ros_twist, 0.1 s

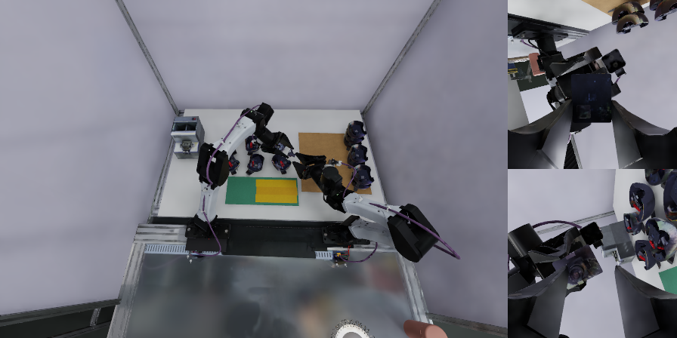R 286 -88 190, 89 42 -18, -24 10 -97, 51. L 308 -43 214, -21 -69 -69, 84 -49 23, 40. Camera -182 57 966, 47 5 -88, 4 -100 -3

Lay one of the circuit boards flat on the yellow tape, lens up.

right_twist: {linear: {x: 0.000, y: 0.000, z: 0.000}, angular: {x: 0.00, y: 0.00, z: 0.00}}
right_gripper: {position: 0.050}
left_twist: {linear: {x: 0.000, y: 0.000, z: 0.000}, angular: {x: 0.00, y: 0.00, z: 0.00}}
left_gripper: {position: 0.029}
